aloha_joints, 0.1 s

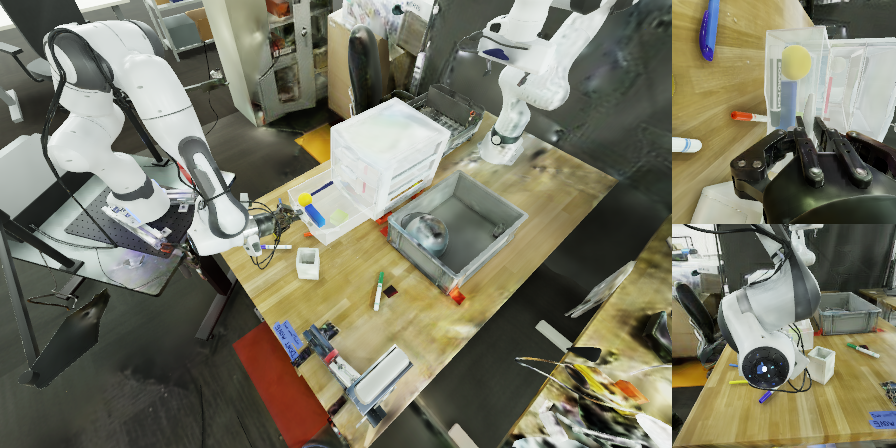R joints 14 31 -26 -135 115 107 -69, 571 69 130, 58 74 -34, 22 26 94, 15. Camera 861 -492 924, -16 57 -81, 97 26 0
[0.239, 0.548, -0.446, -2.350, 2.010, 1.866, -1.210, 0.18]

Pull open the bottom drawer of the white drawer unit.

[0.238, 0.560, -0.450, -2.340, 2.006, 1.857, -1.219, 0.00]
